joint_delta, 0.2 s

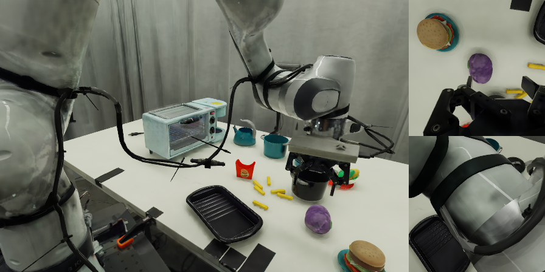R joints -16 23 1 -118 0 144 -34, 581 -152 129, 3 -1 -100, -34 94 -2, 88. Camera 26 -385 496, 57 73 -37, 79 -61 0

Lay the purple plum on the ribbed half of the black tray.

R482573503580500474459500
